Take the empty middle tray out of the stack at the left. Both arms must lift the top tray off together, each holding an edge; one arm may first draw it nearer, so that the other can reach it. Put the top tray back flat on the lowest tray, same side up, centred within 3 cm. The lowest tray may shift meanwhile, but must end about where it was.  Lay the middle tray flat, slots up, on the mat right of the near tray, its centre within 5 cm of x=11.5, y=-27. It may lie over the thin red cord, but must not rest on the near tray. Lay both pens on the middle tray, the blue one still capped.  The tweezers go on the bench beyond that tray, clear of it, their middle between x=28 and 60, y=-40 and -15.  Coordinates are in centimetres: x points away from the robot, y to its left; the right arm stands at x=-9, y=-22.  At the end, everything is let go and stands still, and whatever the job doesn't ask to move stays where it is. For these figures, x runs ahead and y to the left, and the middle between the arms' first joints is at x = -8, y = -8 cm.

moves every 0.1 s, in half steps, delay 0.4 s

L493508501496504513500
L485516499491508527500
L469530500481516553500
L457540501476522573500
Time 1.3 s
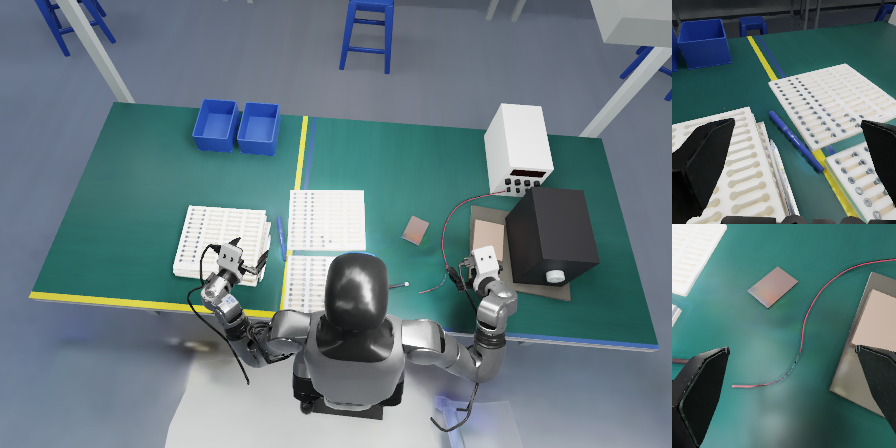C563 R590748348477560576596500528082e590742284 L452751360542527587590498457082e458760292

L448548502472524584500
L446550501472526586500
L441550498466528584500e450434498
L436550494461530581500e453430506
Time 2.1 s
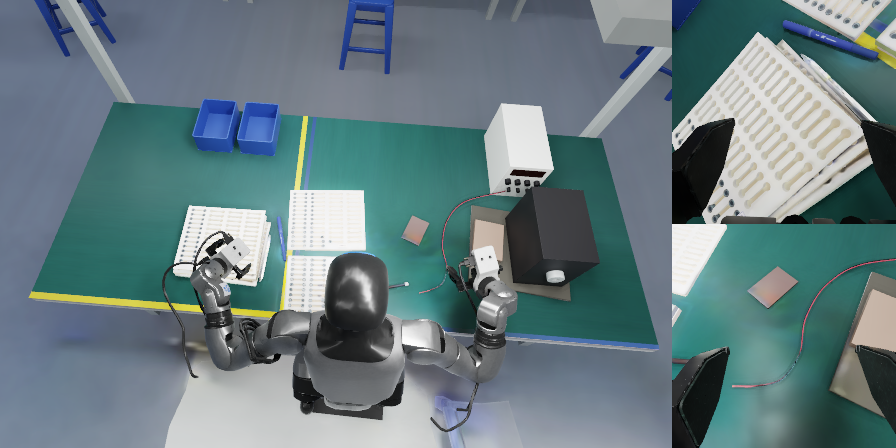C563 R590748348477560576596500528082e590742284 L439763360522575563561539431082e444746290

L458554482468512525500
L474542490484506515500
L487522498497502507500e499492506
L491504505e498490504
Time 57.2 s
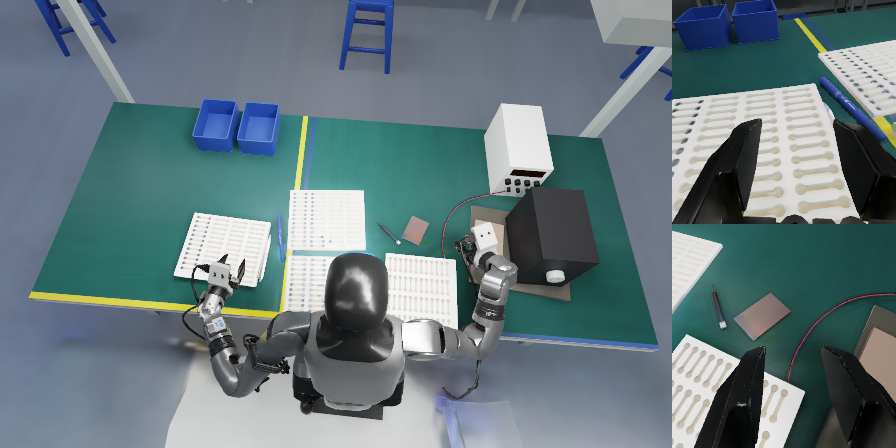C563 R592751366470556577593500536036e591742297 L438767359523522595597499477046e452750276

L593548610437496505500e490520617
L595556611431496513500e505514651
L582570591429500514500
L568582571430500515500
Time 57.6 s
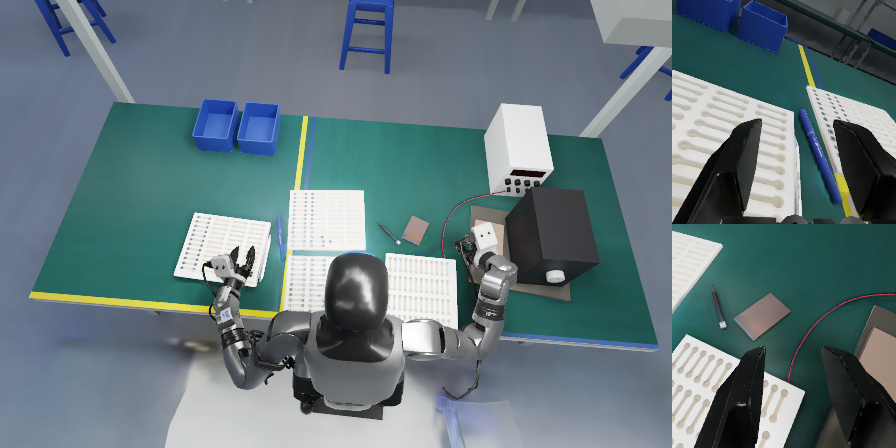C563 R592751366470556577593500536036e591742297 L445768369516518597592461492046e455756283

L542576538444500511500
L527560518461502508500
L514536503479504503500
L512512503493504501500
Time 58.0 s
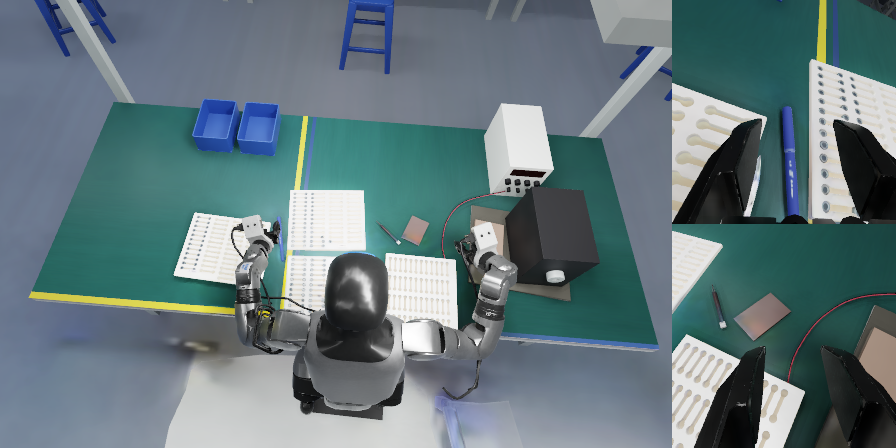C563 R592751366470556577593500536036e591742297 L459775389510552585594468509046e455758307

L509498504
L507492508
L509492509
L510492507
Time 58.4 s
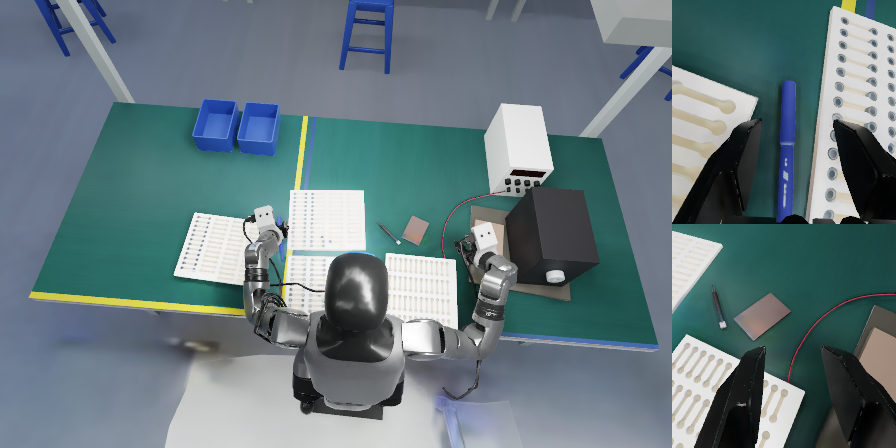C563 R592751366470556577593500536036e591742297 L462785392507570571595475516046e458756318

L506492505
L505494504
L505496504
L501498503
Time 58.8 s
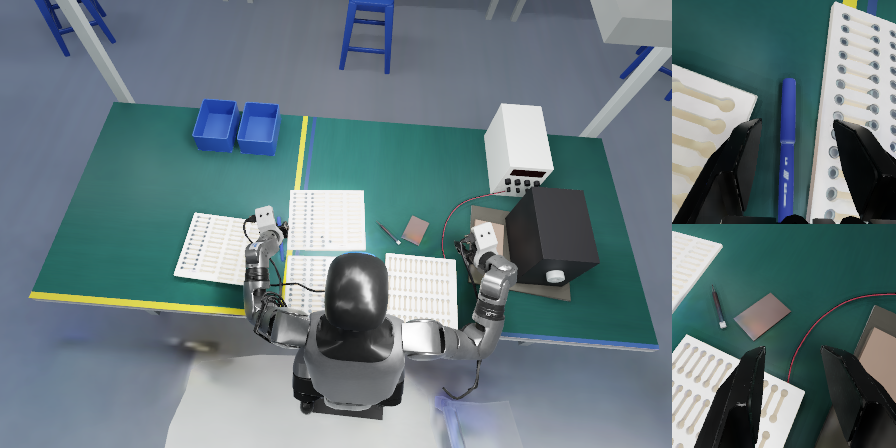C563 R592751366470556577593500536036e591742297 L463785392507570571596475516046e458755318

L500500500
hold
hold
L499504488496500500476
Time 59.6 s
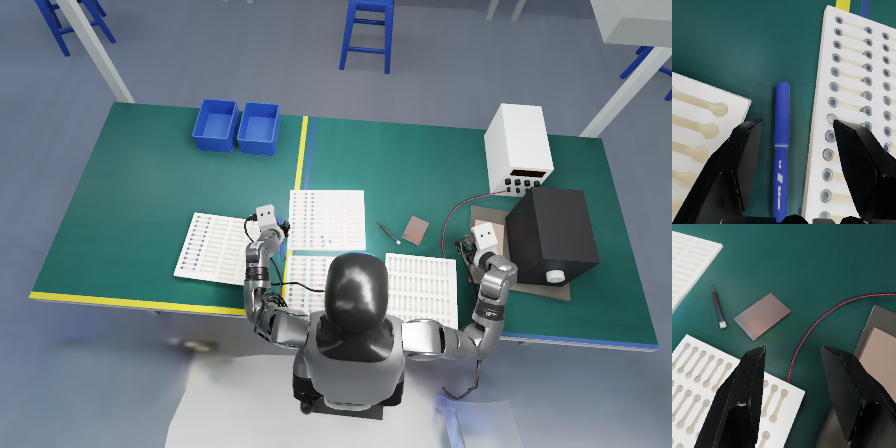C563 R592751366470556577593500536036e591742297 L463784392508570571596475514041e459755319

L501530480493502501500
L499526493
L497522496
L501514498
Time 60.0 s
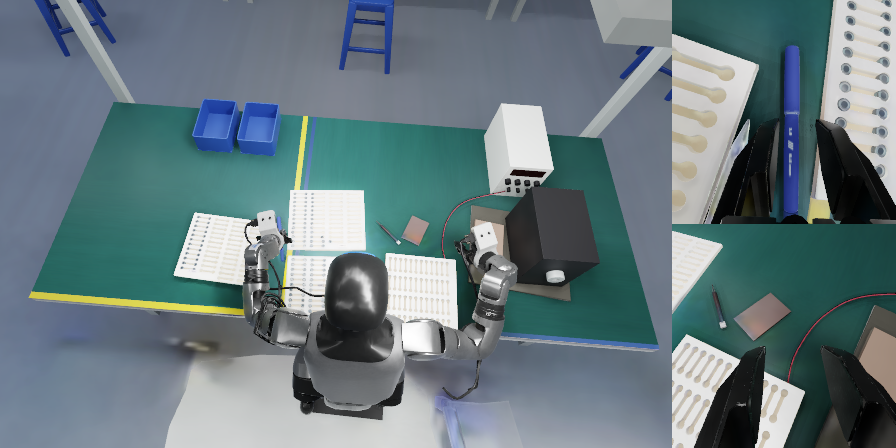C563 R592751366470556577593500536036e591742297 L463788386507577563597479514023e458756317

L501510498
L500506496
L500506496
L500506496
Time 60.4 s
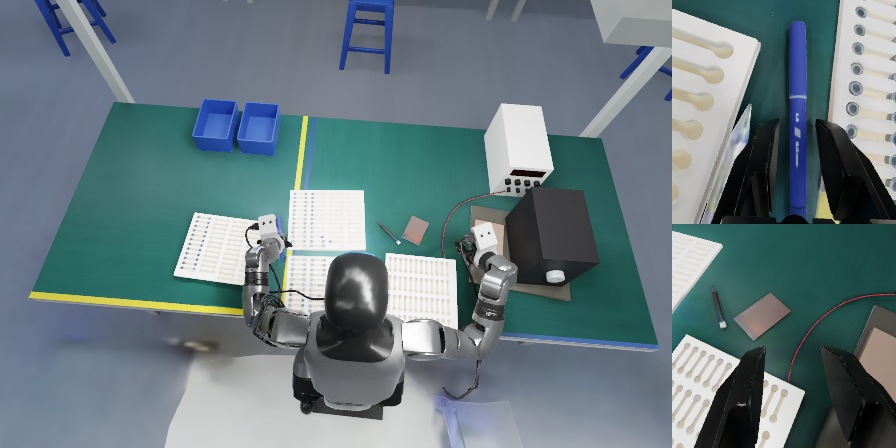C563 R592751366470556577593500536036e591742297 L463791385508578562597479514023e458756316

L500506496
L500506496
L500506496
L500506496
L500506496
L500506496
L500506496498500499477
L500504496497500501477
L502502496498502499490
L502502496498502499492
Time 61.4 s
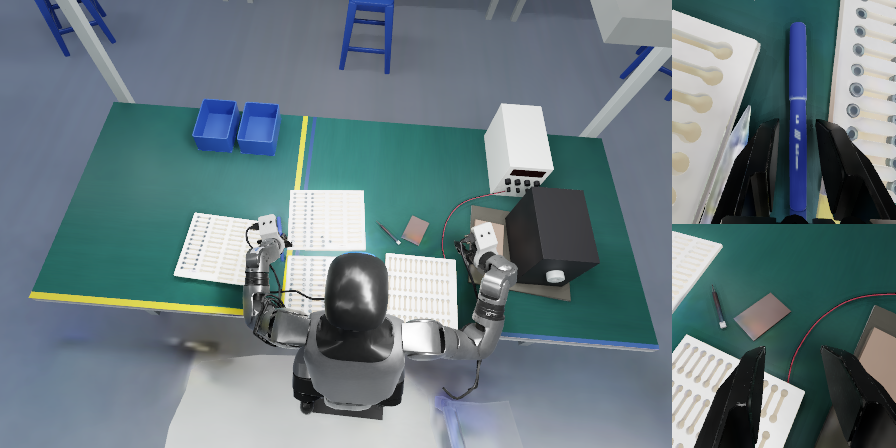C563 R592751366470556577593500536036e591742297 L464792385508577563597479514023e458757316

L503500499498500499492
L500502500500500500492
L500498500
L500496500
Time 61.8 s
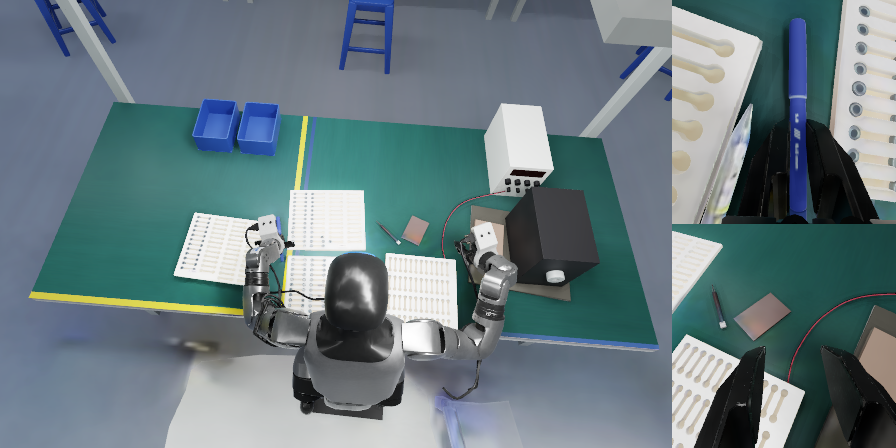C563 R592751366470556577593500536036e591742297 L463792385507578563597479514009e458757316

L503480499
L504460500
L529436501508506497492
L550412507520512496492
L591420500526532497492
L621436490528548498492
L645456481526560501492
L660468477524568501492
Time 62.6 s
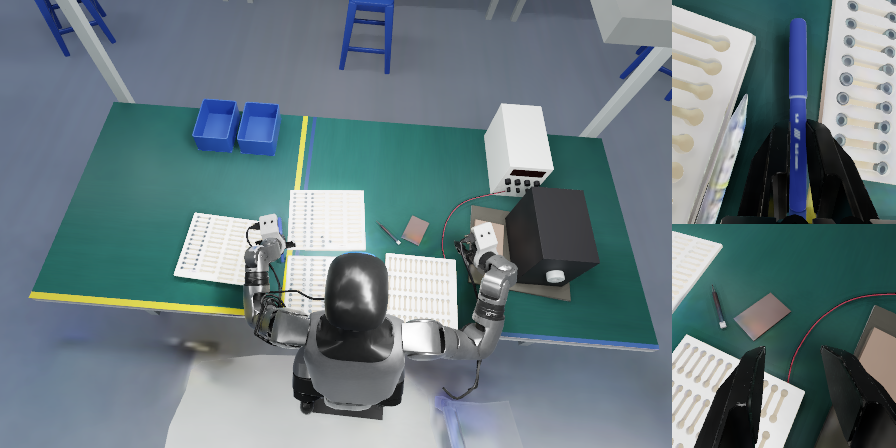C563 R592751366470556577593500536036e591742297 L466787383508579561597480512009e459757316

L661472476524570501492
L660472477526570501492
L659474470522568504492
L655480464519568507492
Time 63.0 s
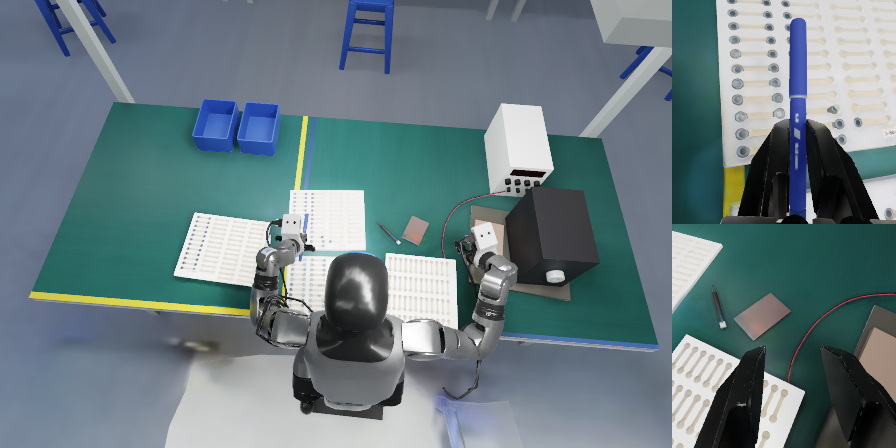C563 R592751366470556577593500536036e591742297 L487779380528571565596479481009e462759317

L645488453513566511492
L633498447507562517492
L628504442504562520492
L625506440502562523492
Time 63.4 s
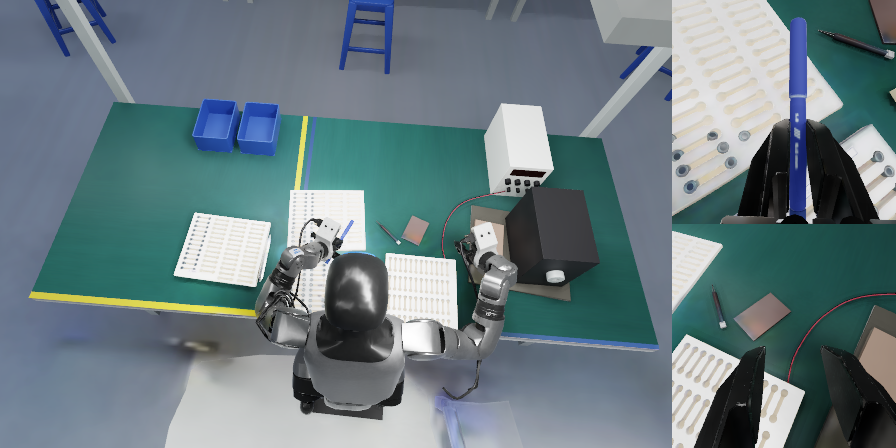C563 R592751366470556577593500536036e591742297 L514776375553565554579485441009e466757322

L622508441502560523492
L622510441502558523492
L609516449503552521492
L597520460503546517492
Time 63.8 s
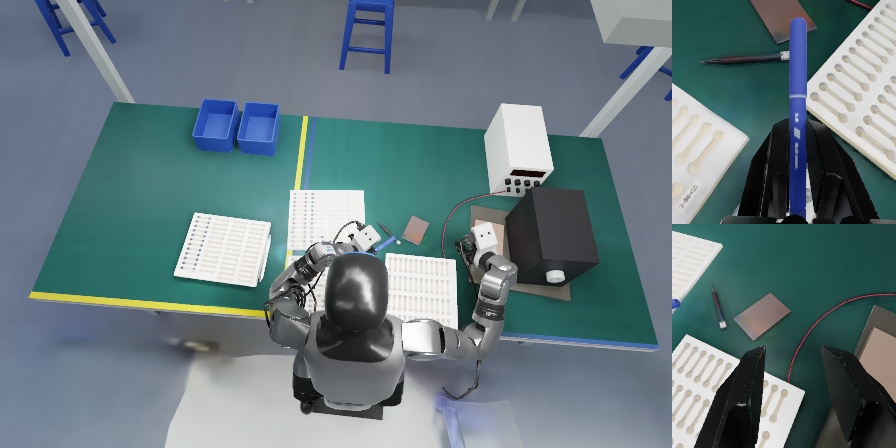C563 R592751366470556577593500536036e591742297 L539775366565569532550493414009e477753332

L563534480504528511492
L538544496505514504492
L519540507504506500492
L514528507504504495492
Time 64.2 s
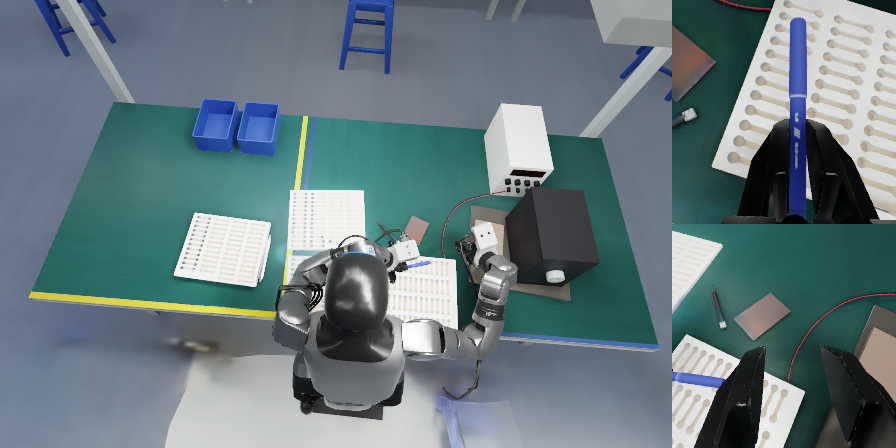C563 R592751366470556577593500536036e591742297 L561777355562578508517497401009e493743338

L512514508504502495492
L513502506505502494492
L513494506505502494492
L512488503505502494492
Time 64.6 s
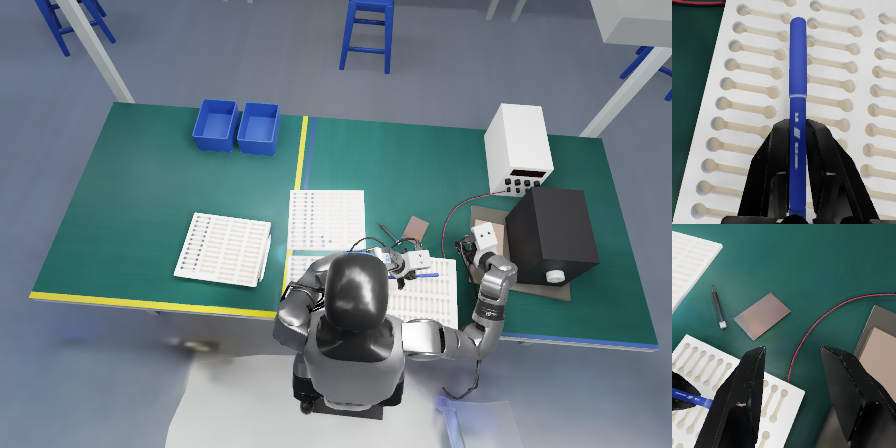C563 R592751366470556577593500536036e591742297 L566786352558582502507497400009e500741337

L511486505504502495492
L511486505504502495492
L511486505504502495492
L509488504
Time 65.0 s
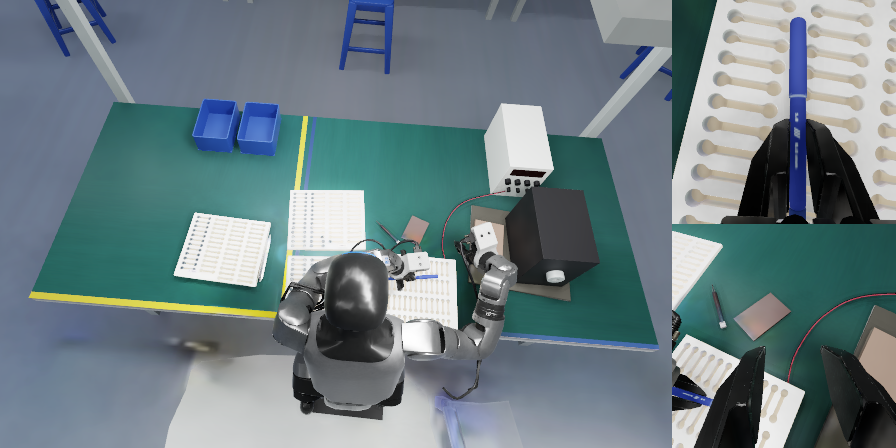C563 R592751366470556577593500536036e591742297 L566789352558581502507497400009e500742337

L507492503
L506494501
L504496502
hold
hold
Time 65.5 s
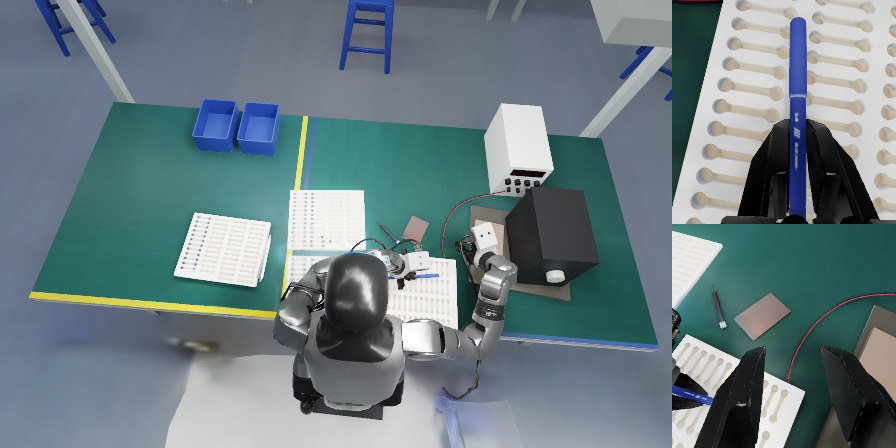C563 R592751366470556577593500536036e591742297 L567788353559581503507498400009e501742337

L500498500500498500525
L500500500500500500525
L499500497500500500519
hold
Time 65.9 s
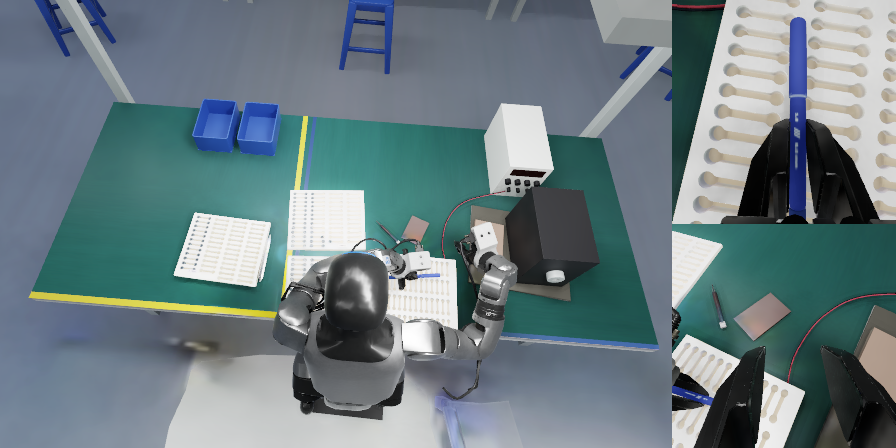C563 R592751366470556577593500536036e591742297 L568787353560580503506499400009e501742337

hold
L497502501
hold
L497496501
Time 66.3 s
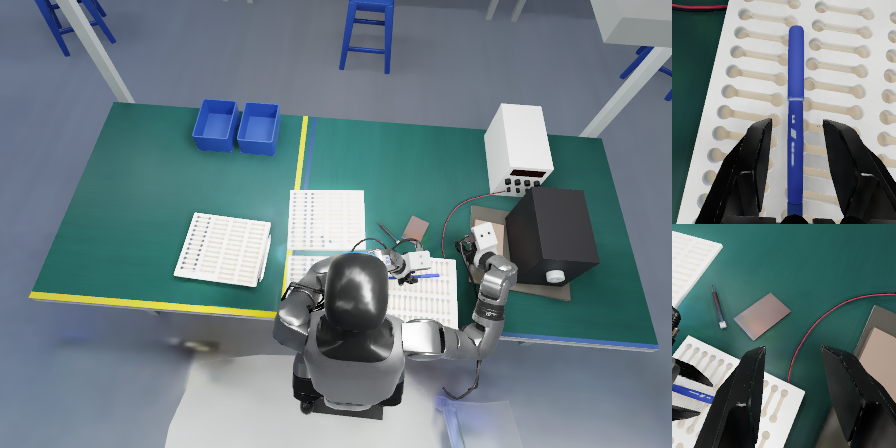C563 R592751366470556577593500536036e591742297 L568787353560580503506499400033e501742337

L497492501
L494464499
L490440502
L460432509503494499500
L430438515506488496500
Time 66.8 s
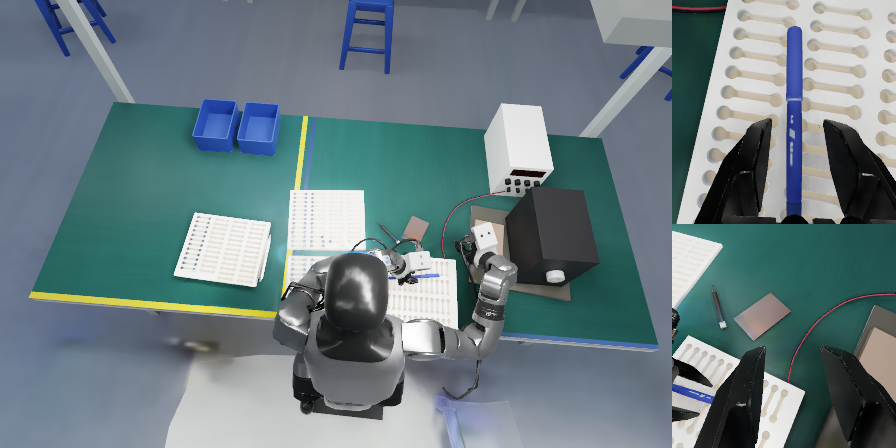C563 R592751366470556577593500536036e591742297 L567787353560580503506499400033e500742337

L393456524512478493500
L374472530518472491500
L361480539523468489500
L364478543526470488500
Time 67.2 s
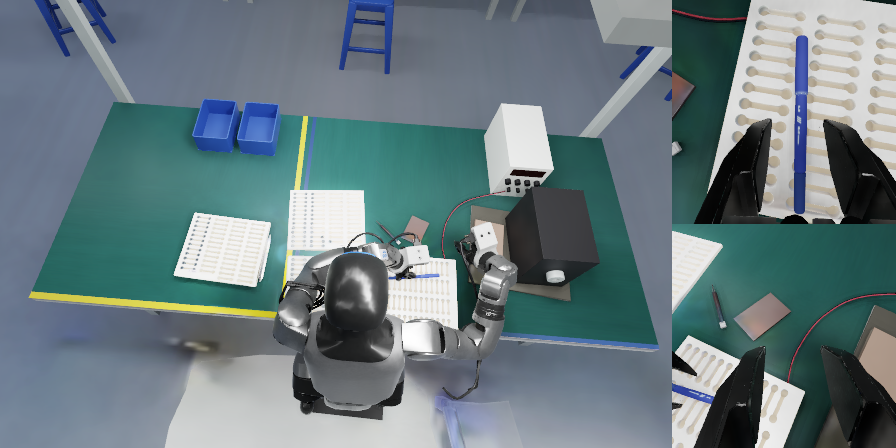C563 R592751366470556577593500536036e591742297 L562778355559580507509501400033e495740339

L362478546528468489500
L366478546528468487500
L366480537528460489500
L363480536530452492500
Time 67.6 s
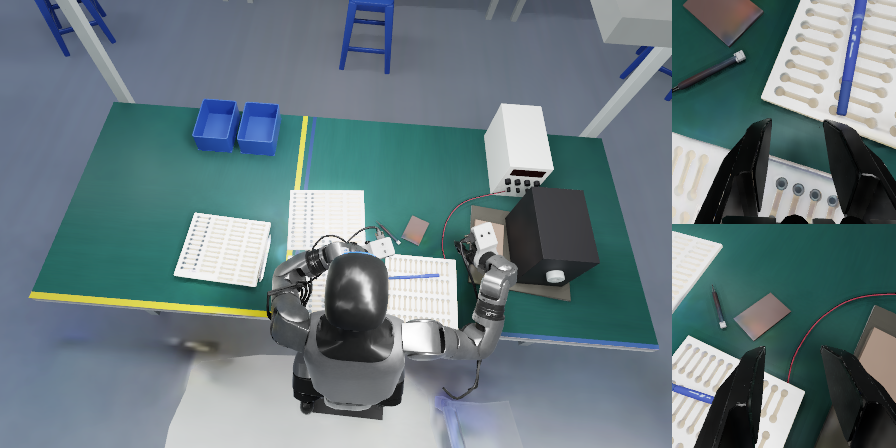C563 R592751366470556577593500536036e591742297 L537776362558577526529510405033e475746336

L357480524528442498500
L349480518527432504500e458508399
L345480512525426508500e476514402
L337482510524422510500
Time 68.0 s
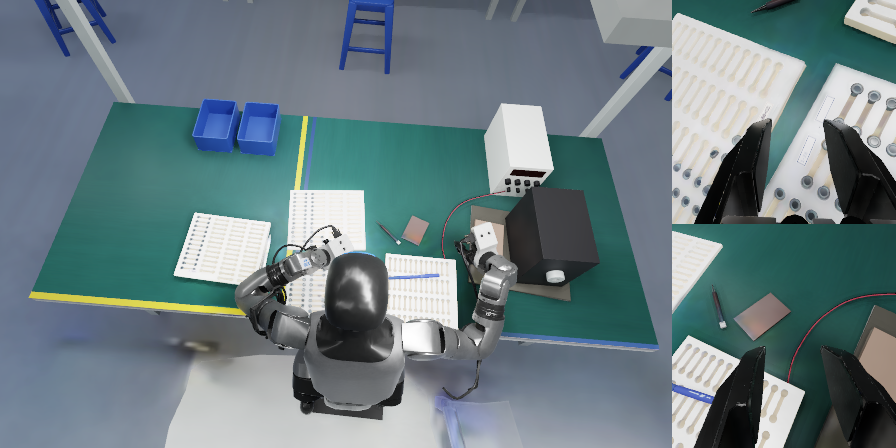C563 R592751366470556577593500536036e591742297 L510777367551571548551520416033e454747323

L330484511524422514500
L332488507523422513500
L354502507513436511500
L374520503503448508500
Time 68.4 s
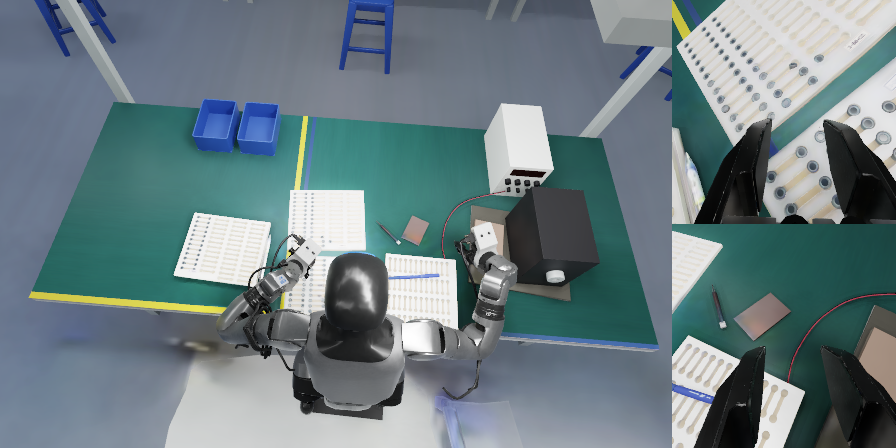C563 R592751366470556577593500536036e591742297 L484777367524566571579530446033e445748305

L417530502493472505500
L449532500488486503500
L474522499490496502500
L486510497495498502500
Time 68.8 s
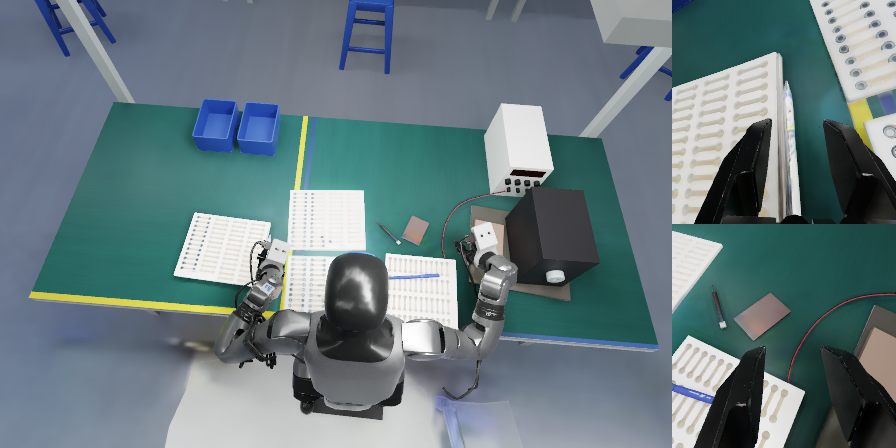C563 R592751366470556577593500536036e591742297 L458777368487559580591539486033e445749294

L492506494
L494504495
L494504495
L493502497
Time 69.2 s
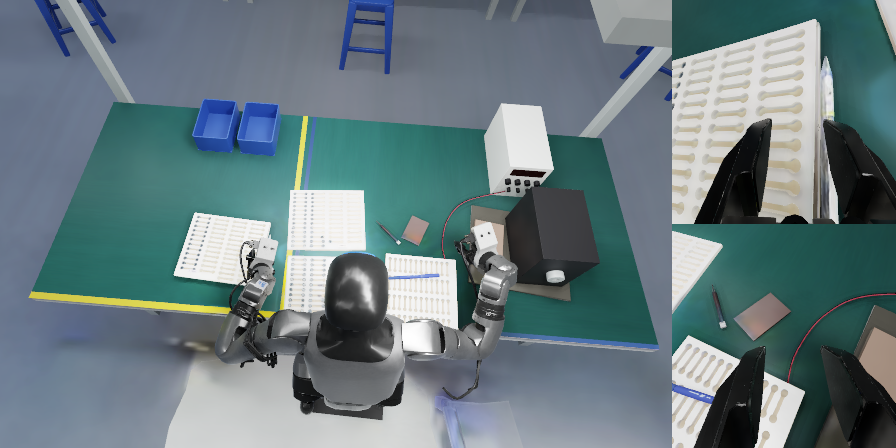C563 R592751366470556577593500536036e591742297 L450781368480562576592538493033e446750294

L495502497
hold
hold
hold
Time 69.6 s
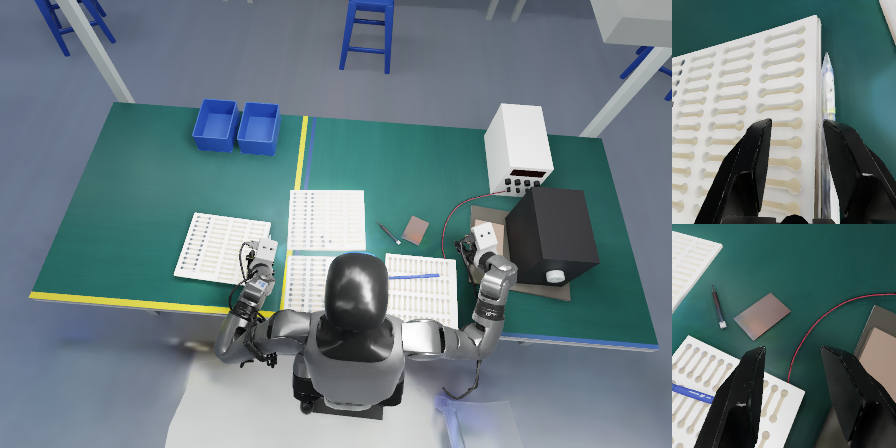C563 R592751366470556577593500536036e591742297 L450781368480563575592538492033e446750294

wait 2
L499508502496500500500
L496516503492502498500
L496528503488502497500
L495536502485502495500
L498532504490502497500
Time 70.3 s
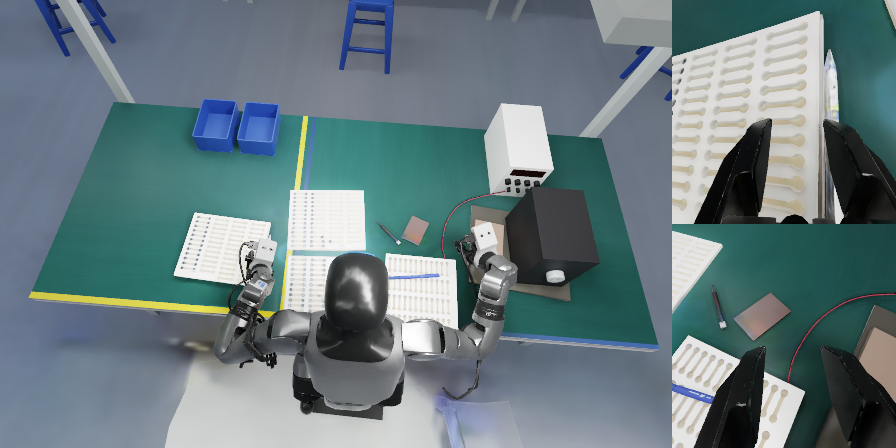C563 R592751366470556577593500536036e591742297 L449782368479563575592539492033e445749294

L499526502494502499500
L506516501
L512512497
L523510493
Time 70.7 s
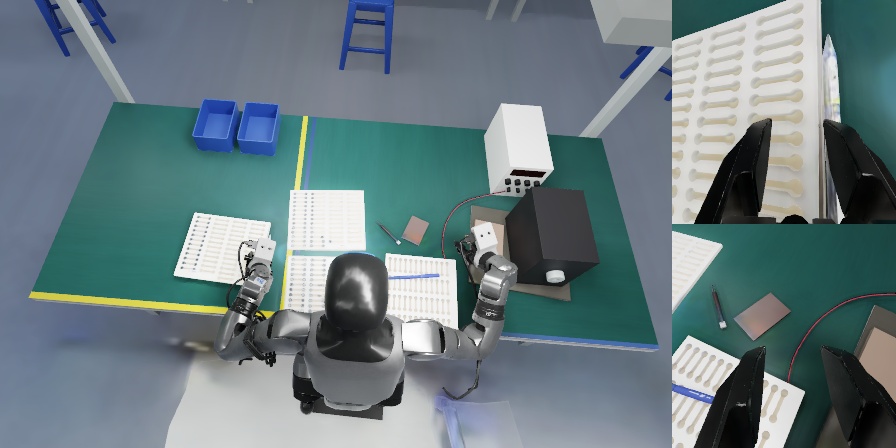C563 R592751366470556577593500536036e591742297 L448786368481568570592537489033e445749296

L530510492
L542510491494502488500
L549512490494504481500
L547514490493504479500
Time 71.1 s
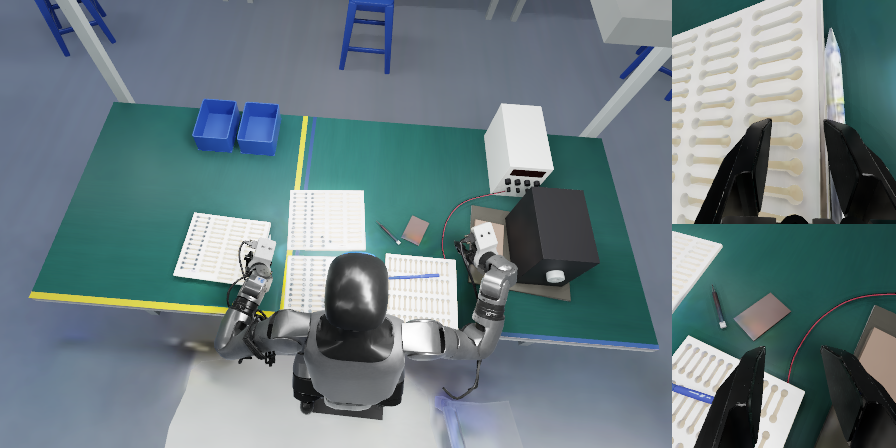C563 R592751366470556577593500536036e591742297 L448788369479568570592539489033e445749297

L538512490494502481500
L520508490494500488500
L515502496499500493500
L512504497498502495500
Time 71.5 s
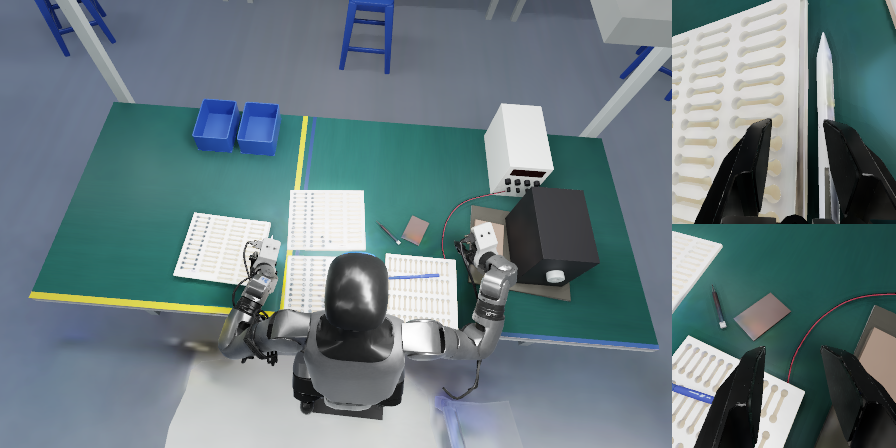C563 R592751366470556577593500536036e591742297 L453788369482569570593535489033e447751297

L512504499
L510502498
L510502498
L510502498
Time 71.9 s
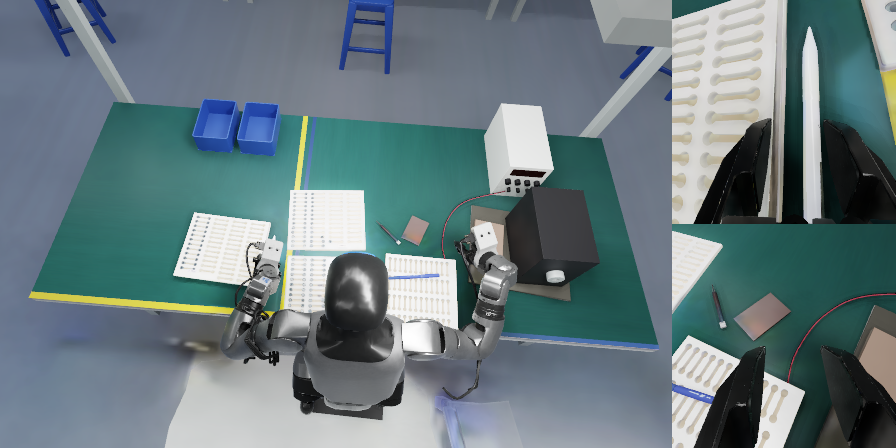C563 R592751366470556577593500536036e591742297 L455789368485571569594531489033e448752297

L508502497
L507502499
L505502498
hold
L497498501
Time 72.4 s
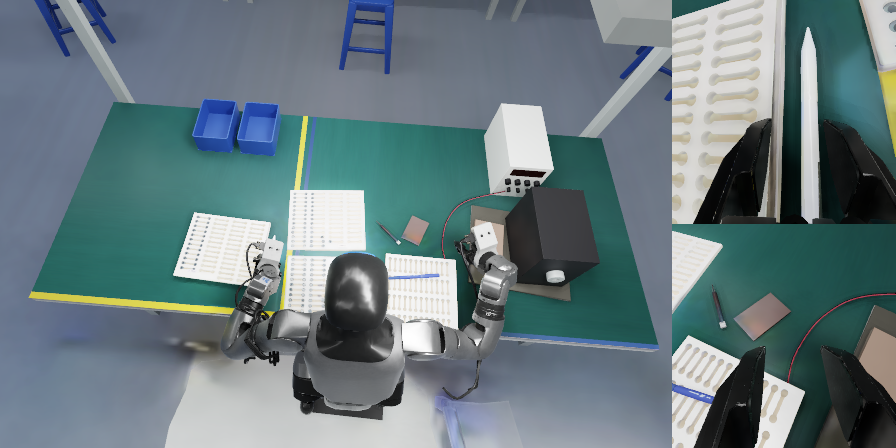C563 R592751366470556577593500536036e591742297 L455789368486571569595530489034e448752297

L496498503
hold
L499500502500500496491
L502502501500500491491
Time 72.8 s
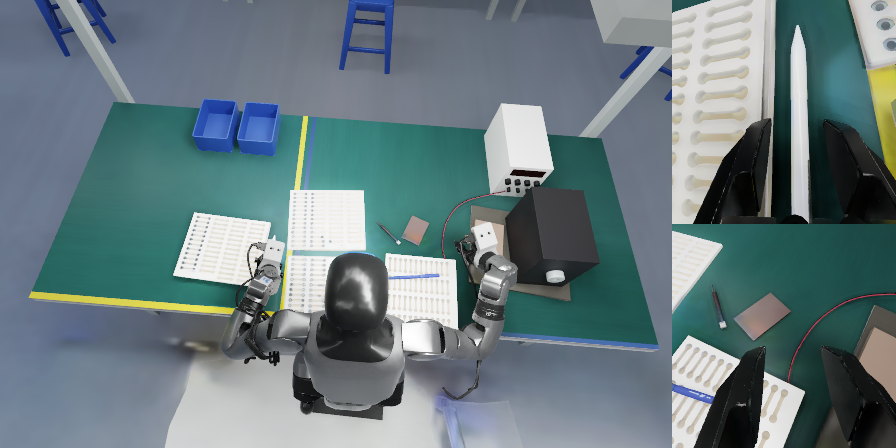C563 R592751366470556577593500536036e591742297 L457789367488572568595528487034e448753297

L502508501499500488494
L501512503501500489500
L499512502501500494500
L499510502
L498506499
L497506496
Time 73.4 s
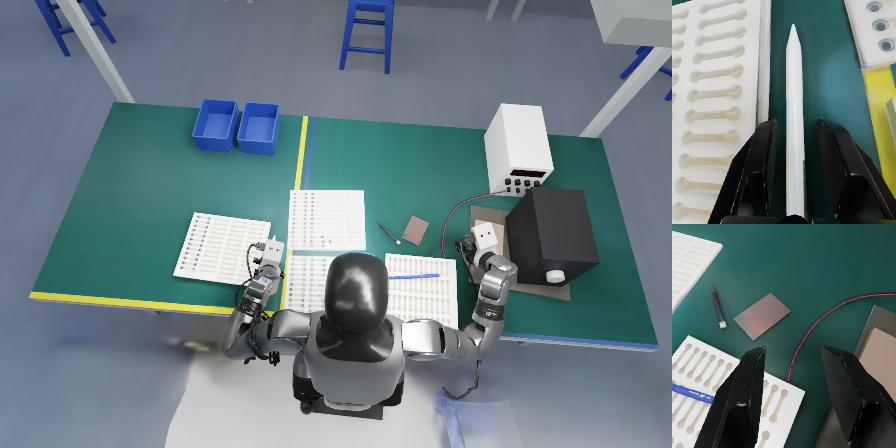C563 R592751366470556577593500536036e591742297 L458790367492573568596523486025e448753297

L497506496
L497506496
L497506496
L497506496
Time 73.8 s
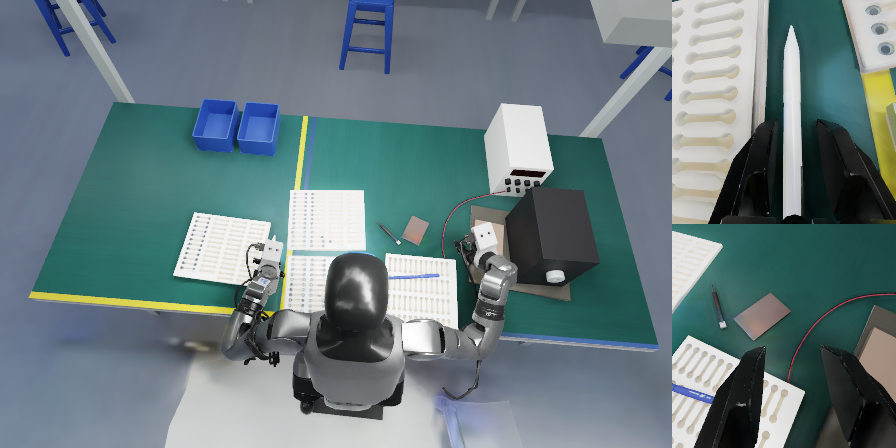C563 R592751366470556577593500536036e591742297 L458791368494572569597521487025e448753297

L497506496
L497506496
L500506496497500501476
L500506496497500501476
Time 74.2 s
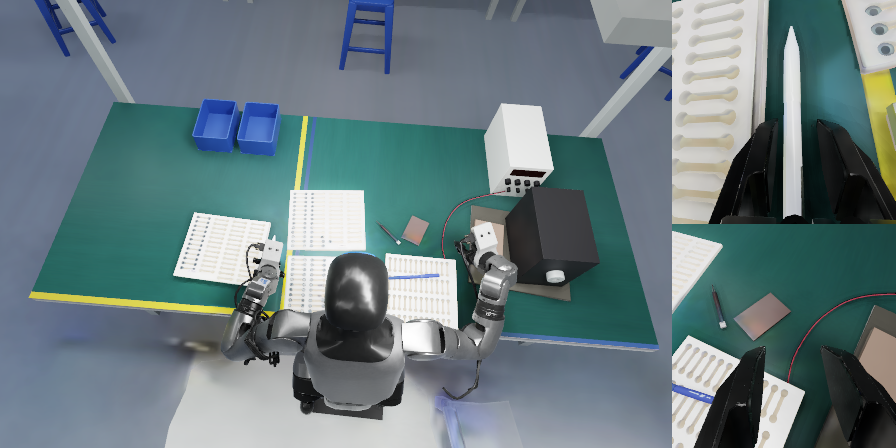C563 R592751366470556577593500536036e591742297 L458791368494572569597521487025e448753296

L499504497497500501489
L499502497498500499491
L501502498498500499491
L501502498498500499491
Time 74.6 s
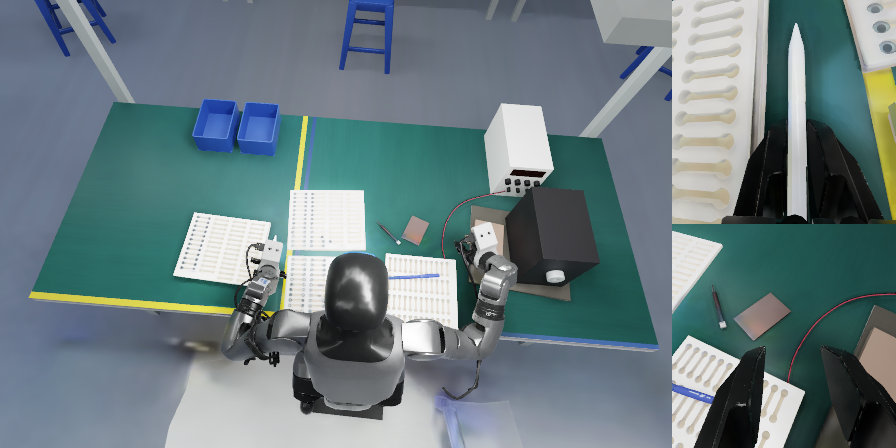C563 R592751366470556577593500536036e591742297 L458791368493572569597521487011e448753297

L499500497
L501498498
L503478499
L506458501503500499491
L531434500507508499491
L553412506517516497491
L598424501517538493491
L631446492512558488491
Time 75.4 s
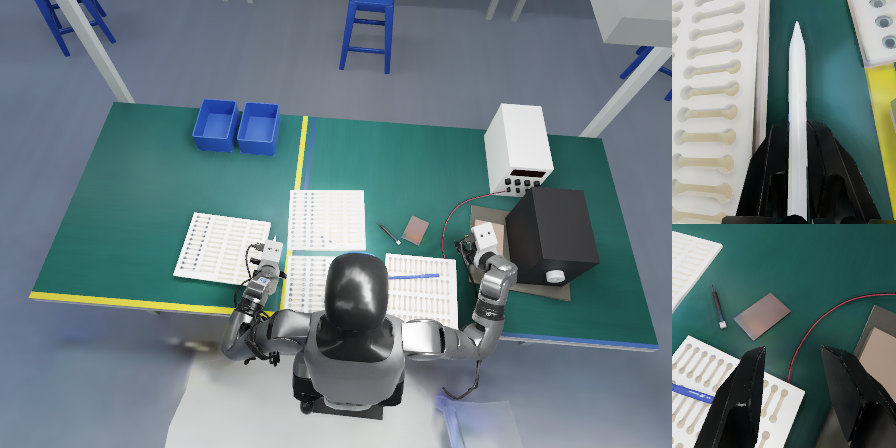C563 R592751366470556577593500536036e591742297 L457791367493574567597522487010e448753297

L655464486509572486491
L667474481507580486491
L671478478508582484491
L664480477507580486491
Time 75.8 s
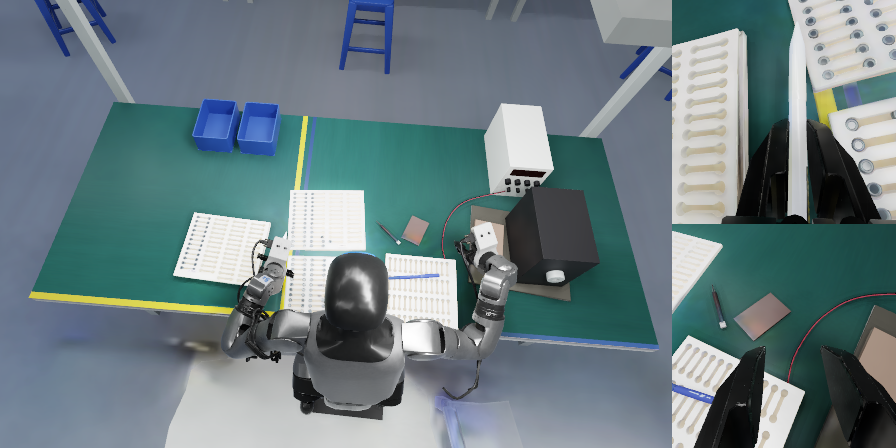C563 R592751366470556577593500536036e591742297 L468780366504571571595520474010e448752299

L662486469503574488491
L654492466500566491491
L645502453494556499491
L634508447490544506491
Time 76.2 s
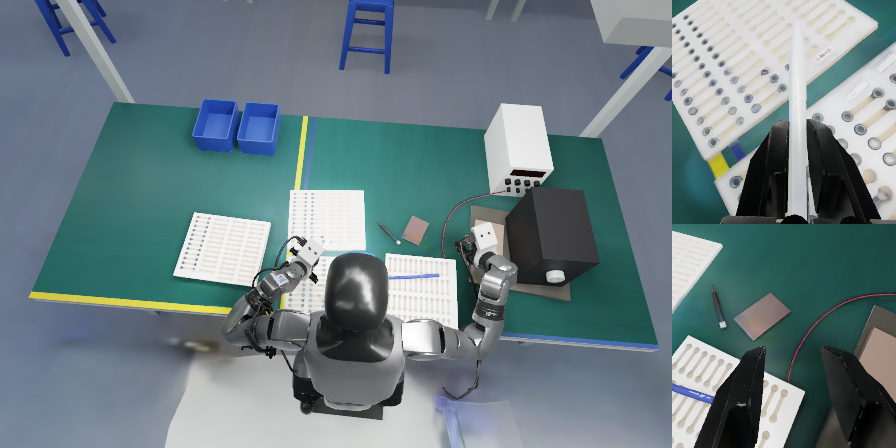C563 R592751366470556577593500536036e591742297 L497776364543566561574514434010e449751308

L629510445488538510491
L625512445487536514491
L625512445487534514491
L625510445488534512491
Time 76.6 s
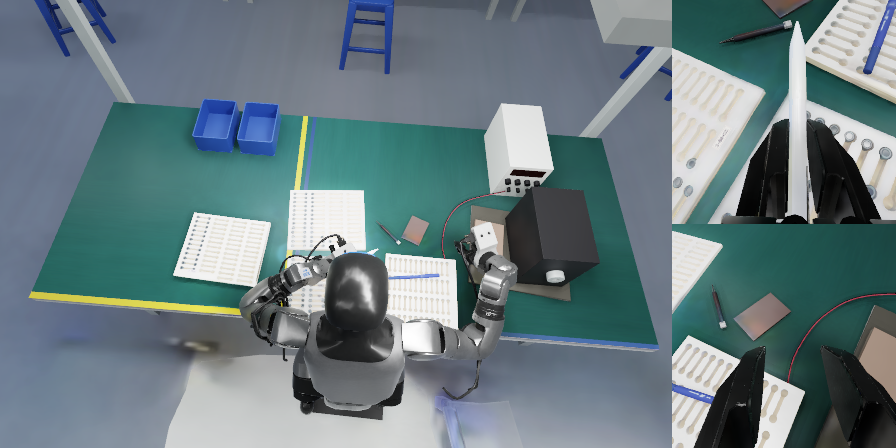C563 R592751366470556577593500536036e591742297 L525774358566564539544510411010e459753322

L614516453488530510491
L604518459491528509491
L572532479496516505491
L545542491499510502491
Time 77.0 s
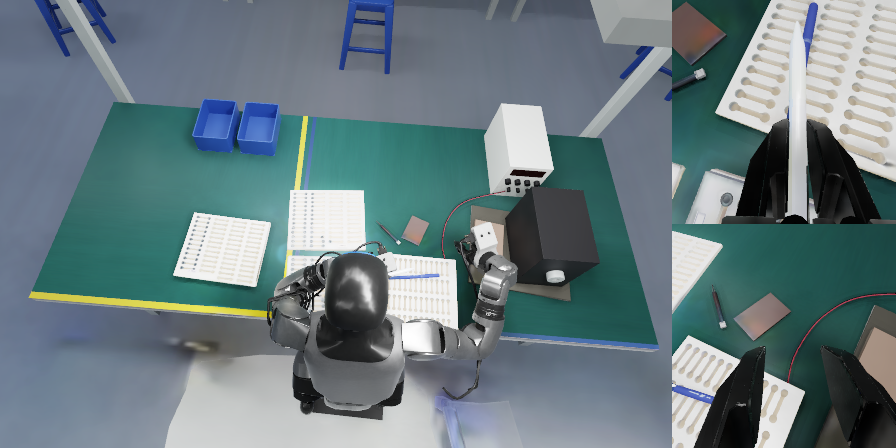C563 R592751366470556577593500536036e591742297 L549776348569570518522504403010e480754331

L521540502
L521528499504504495491
L515514501505502494491
L514502503505502494491
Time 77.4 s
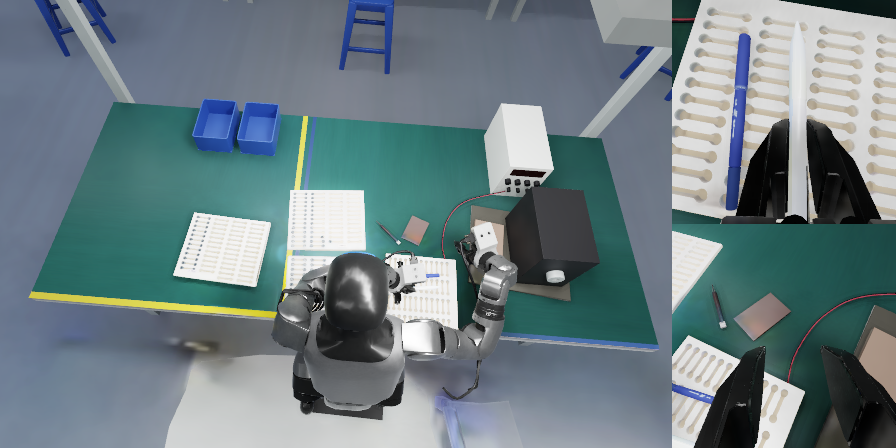C563 R592751366470556577593500536036e591742297 L564781341565576503508497400010e494750333

L513492500503502493491
L510490503503502495491
L510488503503502495491
L510488503
